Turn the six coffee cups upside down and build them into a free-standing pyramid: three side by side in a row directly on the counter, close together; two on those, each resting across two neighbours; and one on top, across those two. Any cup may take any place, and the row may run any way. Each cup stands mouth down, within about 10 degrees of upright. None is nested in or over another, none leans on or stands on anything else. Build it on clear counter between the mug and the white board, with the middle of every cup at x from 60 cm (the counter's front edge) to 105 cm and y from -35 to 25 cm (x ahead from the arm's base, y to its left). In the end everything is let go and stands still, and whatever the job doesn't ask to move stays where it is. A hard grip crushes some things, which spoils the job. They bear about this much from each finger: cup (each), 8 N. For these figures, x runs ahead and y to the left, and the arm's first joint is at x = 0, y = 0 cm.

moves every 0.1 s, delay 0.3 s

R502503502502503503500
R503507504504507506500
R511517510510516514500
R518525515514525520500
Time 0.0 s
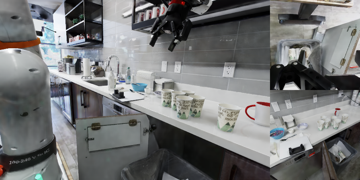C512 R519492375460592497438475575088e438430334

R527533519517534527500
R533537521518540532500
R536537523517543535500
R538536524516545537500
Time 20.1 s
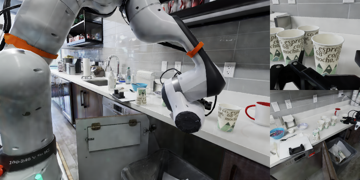C512 R576547417545504589589502455088e474449360

R532526542499503498500
R531521538500503498500
R527516532500503498500
R524512527501503499500
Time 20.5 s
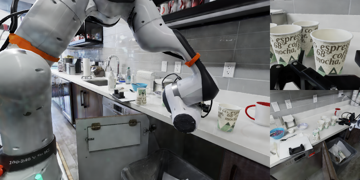C512 R581554428547505588588502453088e477455367

R520509520
R516507515
R513507510
R511508508
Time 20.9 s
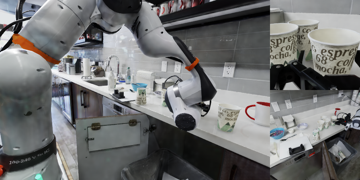C512 R586556436548504588588501452088e479460371

R510508507
R509509507
R507509507
R505507505
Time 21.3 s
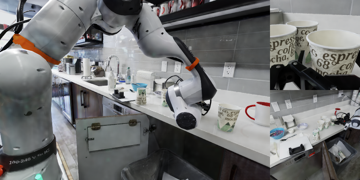C512 R588556437548504587587500452088e480461372

R503504503
R502500500
R501498498
R500497498
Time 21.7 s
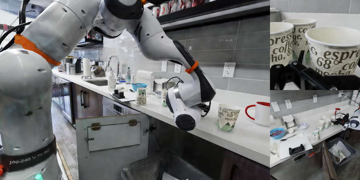C512 R589558439549504587587501451088e481463373

R500497498
R499497497
R499498497
R499498497
R499498498
R499498498
R498498499
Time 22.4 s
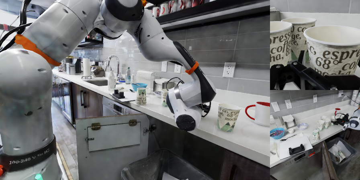C512 R590558439550504587587501450088e481464374

R498498499
R498498499
R498499499
R498500499
R498500499
R498500499
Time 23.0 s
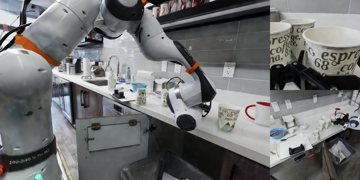C512 R590558439550504587587501450088e481464374

hold
hold
hold
hold
hold
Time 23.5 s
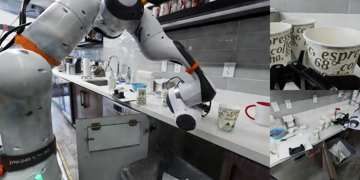C512 R590558439550504587587501450088e481463373

R499500501500499499487
R499500501500499499487
R499500501500499499490
R499500500
hold
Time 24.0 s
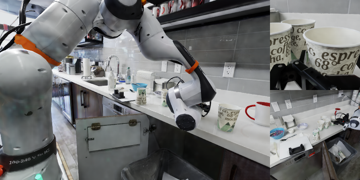C512 R590558439550504587587501450080e481463373

hold
R497496499499499499500
R494492497499498498500
R489481492495498492500
R485470487492499485500
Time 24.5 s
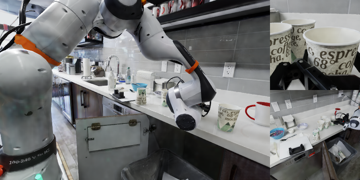C512 R590558439550504587587501450075e481463373

R476458485486498471500
R467450486481496460500
R456449491475494448500
R448450494471494440500
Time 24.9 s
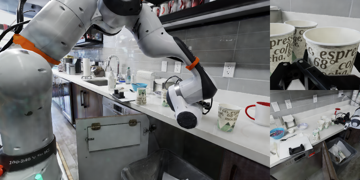C512 R588554437549504587587491452075e479460371

R442456499470493435500
R438461503470492433500
R437472509472491431500
R437480513473491430500
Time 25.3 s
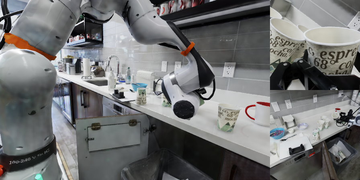C512 R577539434544502590566431469075e469449367

R443492519476491431500
R460497516483493448500
R463503520483493447500e494498501
R465511528483494441500e498504510
